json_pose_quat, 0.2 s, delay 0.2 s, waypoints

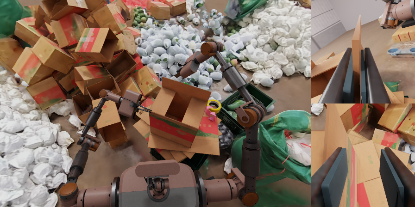R 608 -158 1171, 26 50 -82, 89 -46 0, 26. L 403 22 1111, -46 -89 1, -78 40 -47, 3. Camera -119 12 1940, 56 -3 -83, -6 -100 -1
{"right": {"position": [0.608, -0.158, 1.171], "rotation": [0.154, -0.816, -0.496, -0.254], "gripper": 0.026}, "left": {"position": [0.403, 0.022, 1.111], "rotation": [0.499, 0.209, -0.673, 0.504], "gripper": 0.003}}

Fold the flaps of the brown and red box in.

{"right": {"position": [0.612, -0.159, 1.167], "rotation": [0.153, -0.817, -0.496, -0.252]}, "left": {"rotation": [0.499, 0.210, -0.673, 0.504], "gripper": 0.000}}
